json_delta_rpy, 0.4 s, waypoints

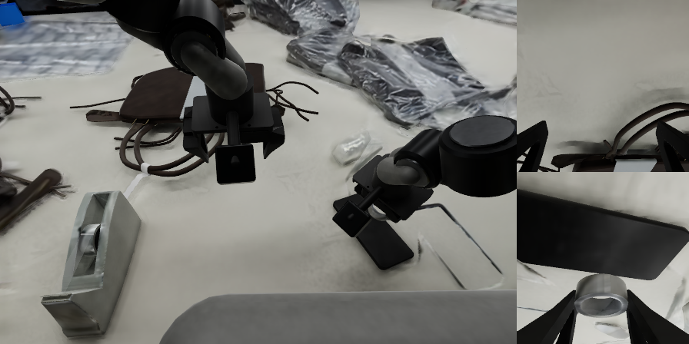R 347 -182 66, 19 -25 -95, 82 57 2, 39. L 368 87 183, 18 0 -98, -9 100 -1, 89. Base. Camera 62 59 452, 70 -2 -71, -2 -100 1

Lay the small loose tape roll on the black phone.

{"right": {"position": {"x": -3.9, "y": 8.0, "z": -36.9}, "rotation": {"roll": 0.2, "pitch": 0.6, "yaw": 0.5}, "grip": 0.38}, "left": {"position": {"x": 0.2, "y": 0.0, "z": -0.1}, "grip": 1.00}}
